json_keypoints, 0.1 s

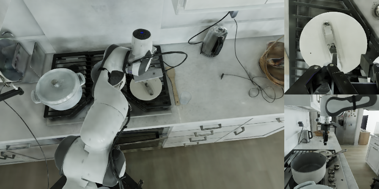R 611 206 192, 2 0 -100, -80 60 -2, 43. Camera 195 -135 1050, 35 29 -89, 64 -77 0
{"arm": {"points": [608.3, 206.2, 312.4, 635.8, 186.9, 192.9, 585.3, 225.1, 191.9]}}

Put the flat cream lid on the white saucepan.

{"arm": {"points": [631.0, 210.3, 314.3, 658.7, 192.2, 194.7, 604.5, 225.7, 194.0]}}
